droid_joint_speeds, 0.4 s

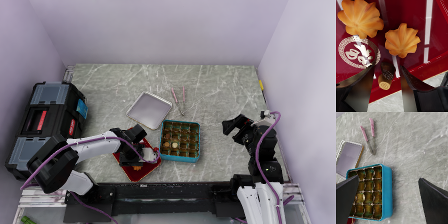R joints -2 23 33 -32 -5 30, 221 -280 216, 92 6 -38, -14 -86 -49, 89. L joints -45 83 38 -39 7 47, 149 159 19, -1 -17 -98, -100 5 0, 41. Camera -172 13 979, 52 -3 -86, -1 -100 3

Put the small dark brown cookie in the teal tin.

[0.00, 0.00, 0.00, 0.00, 0.00, 0.00, 0.00, -0.01, -0.01, 0.00, -0.01, 0.00, -0.01, 1.00]
